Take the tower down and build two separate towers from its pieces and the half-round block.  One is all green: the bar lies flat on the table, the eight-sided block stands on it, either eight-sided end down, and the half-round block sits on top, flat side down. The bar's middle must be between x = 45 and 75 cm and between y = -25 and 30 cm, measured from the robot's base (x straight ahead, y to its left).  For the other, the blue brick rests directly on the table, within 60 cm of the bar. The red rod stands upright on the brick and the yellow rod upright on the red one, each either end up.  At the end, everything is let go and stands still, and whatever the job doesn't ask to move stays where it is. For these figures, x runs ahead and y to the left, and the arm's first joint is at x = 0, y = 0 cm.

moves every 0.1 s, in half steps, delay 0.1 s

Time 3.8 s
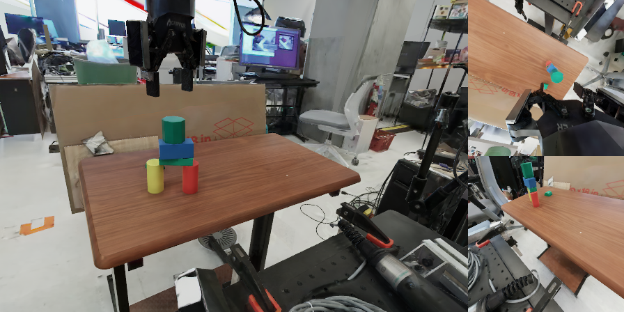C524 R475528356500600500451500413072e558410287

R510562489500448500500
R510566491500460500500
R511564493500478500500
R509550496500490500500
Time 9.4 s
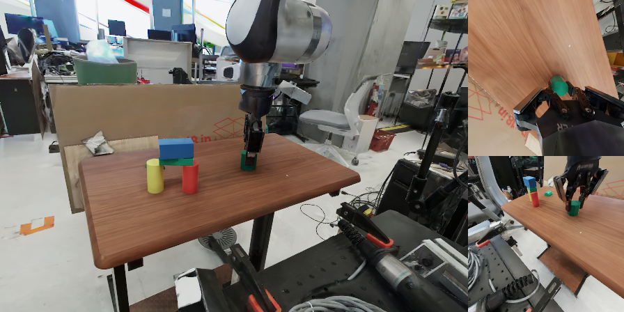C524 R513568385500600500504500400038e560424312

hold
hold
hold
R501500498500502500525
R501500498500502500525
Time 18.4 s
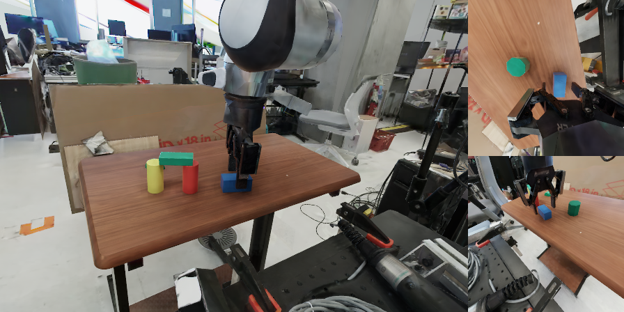C524 R506567361500600501523501403063e559417302

R433356477498512500500
R394378469498514500500
R366406464498516500500
R362462463496514501500
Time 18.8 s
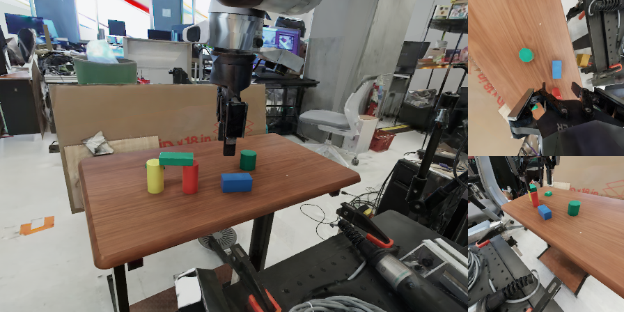C524 R495547359501600503518502402063e561412293

R371508467494512501500
R409544480494508501500
R439566496494506499500
R464564506494504499500
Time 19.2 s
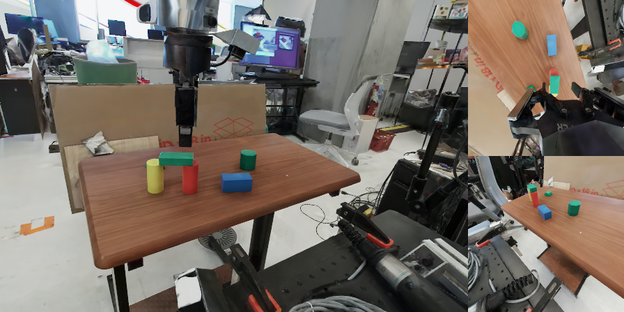C524 R480549353501600501514501401063e556413293

R474552512
R478536513499502502485
R480522513500500502485
R482512510503500503488
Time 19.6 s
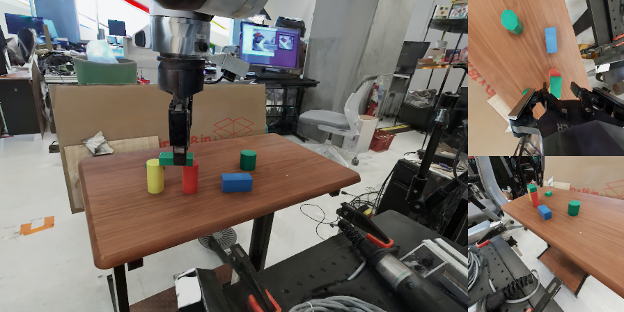C524 R480556353502600499513499401050e553417298

R482504510
R481502508
R483502508
R485502506
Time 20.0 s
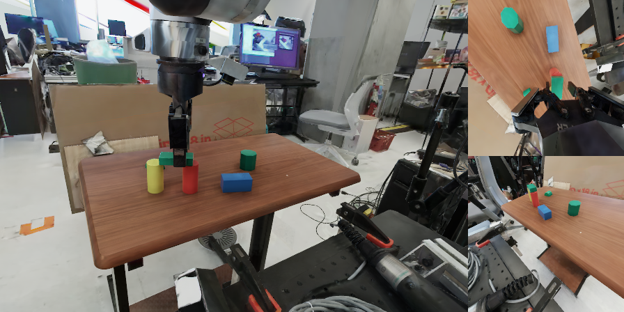C524 R479556354501600500513500401048e553417298

R485502506
R487502505
R489502505
R493502504
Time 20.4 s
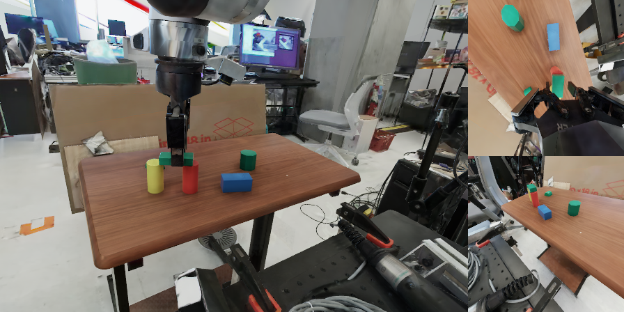C524 R478556354500600500513500401048e552418299

R497502503
hold
hold
hold
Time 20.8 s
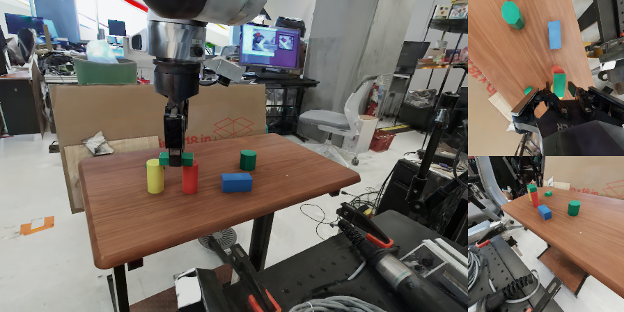C524 R477556354500600500513500401048e552418299

hold
R501498498500500500460
R501498498500500500460
R501498498500500500460
R501498498500500500466
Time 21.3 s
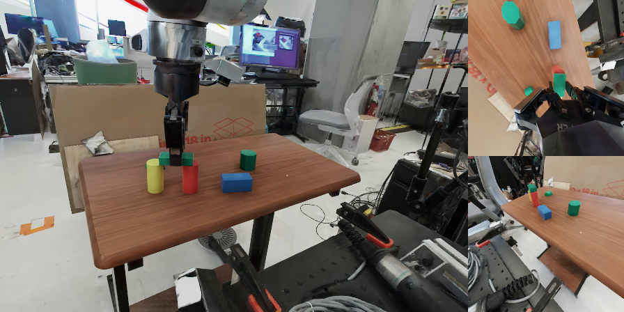C524 R477556355500600500513500401028e552418299

R502482500500500500473
R502468500500500500473
R509454521500500500473
R515446538
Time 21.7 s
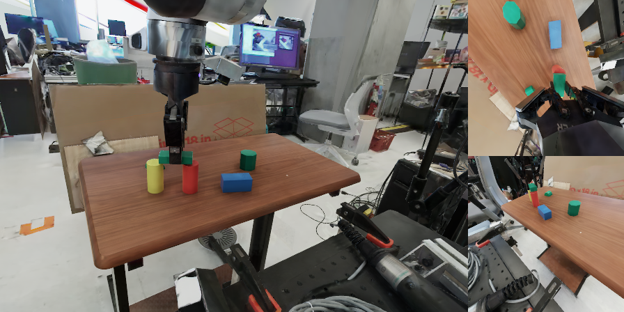C524 R477555355500600501513501401028e552418299

R530460575497502497490
R543480605
R548516626493500497490
R546552635492500500490
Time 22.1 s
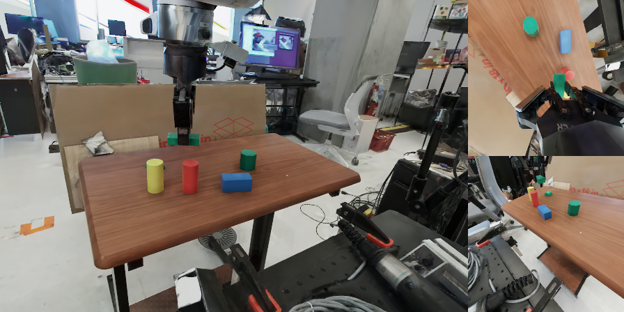C524 R481550369500600504510504401028e554419302

R533584615492500500490
R522604593492498500490
R506600560492496500490
R493586539496496501490
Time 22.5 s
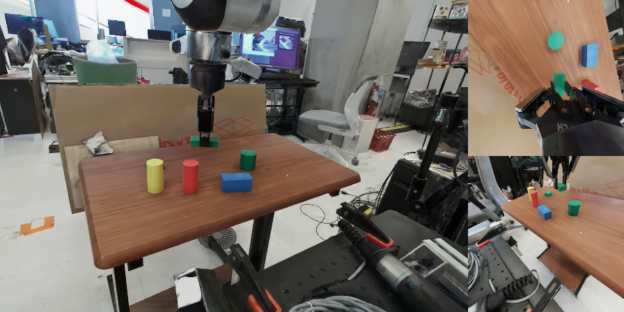C524 R488561384501600501508501400028e553427311

R489564523
R489544515
R493526512
R496516509
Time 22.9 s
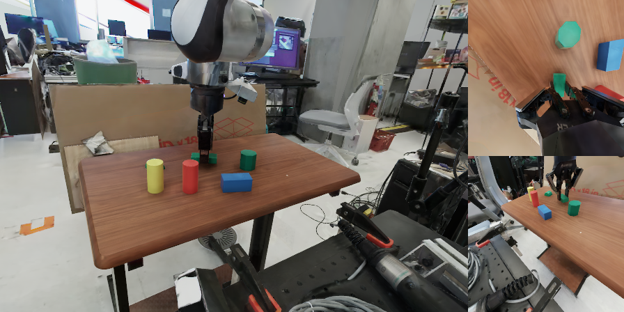C524 R487570386501600500508500400028e550433316

R496508509
R497506507
R497504507
R499504506
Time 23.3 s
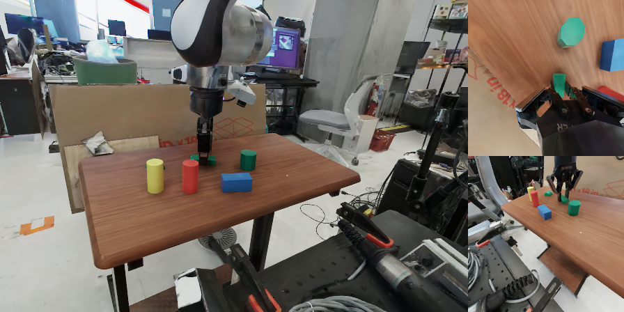C524 R487571386500600500509500400028e550434317

R499504504
R499504504
R499504504
R499502504
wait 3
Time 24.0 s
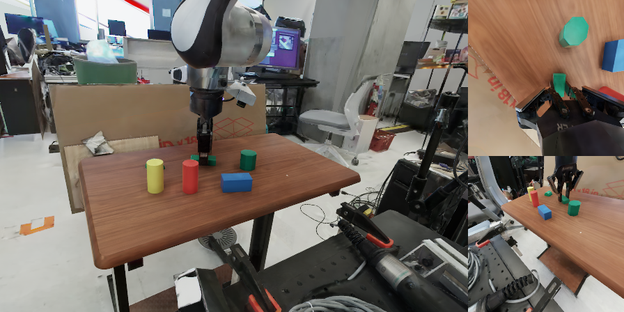C524 R486571387500600501510501400028e550435317

hold
hold
R500500498498500500525
R500500498498500500525
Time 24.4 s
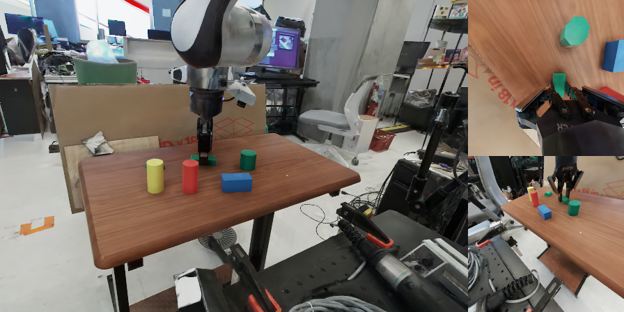C524 R486571387500600501510501401028e550435317

R500486498498500500540
R501470498498500500536
R516442496498502500527
R531416493498502499518
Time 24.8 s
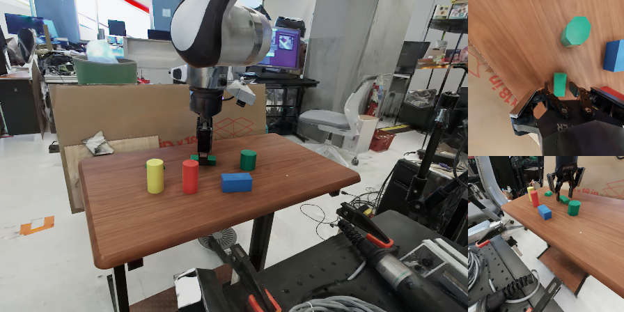C524 R486570388500600501511501401063e551433317

R574404485496504499509
R611402476496504499500
R640430465494504499500
R652460456494504499500
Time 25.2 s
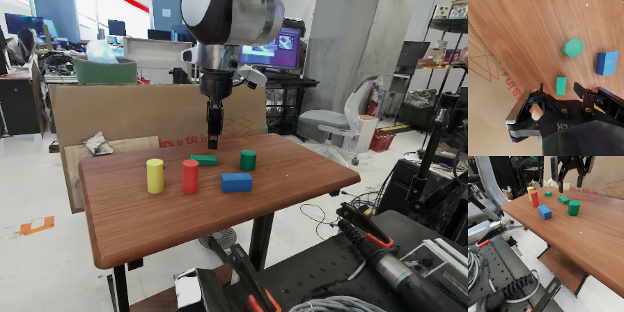C524 R493561391500600503510503400072e554429314

R624500452494504499500
R590528454
R546542458
R521548466
